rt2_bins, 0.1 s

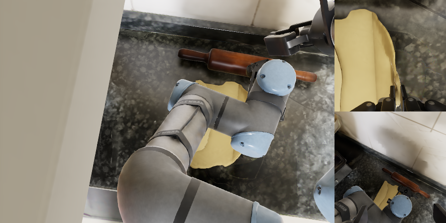R 378 -317 618, 48 -1 -88, -2 -100 0, 88. L 391 -342 61, 0 0 -100, -50 -86 0, 10. Camera 118 12 1336, 29 -12 -95, -39 -92 0

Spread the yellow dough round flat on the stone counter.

0 128 128 128 128 128 128 0 128 127 127 128 128 128 228
